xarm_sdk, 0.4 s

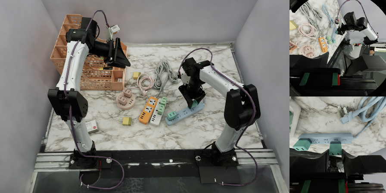R 268 -214 89, 0 0 -100, 44 -90 0, 41. L 351 123 312, 9 -88 -47, -42 -46 78, 51. Camera -180 46 948, 50 -1 -87, -2 -100 0
right.set_servo_cartesian([268.2, -213.8, 88.6, 179.9, 0.1, 25.9])
right.set_gripper_position(406)
left.set_servo_cartesian([350.8, 122.6, 311.7, 121.0, -24.4, -8.0])
left.set_gripper_position(503)

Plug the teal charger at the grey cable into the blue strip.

right.set_servo_cartesian([268.1, -213.9, 84.0, 179.8, 0.6, 25.9])
right.set_gripper_position(0)
left.set_servo_cartesian([350.9, 122.7, 311.5, 121.0, -24.4, -8.0])
left.set_gripper_position(494)
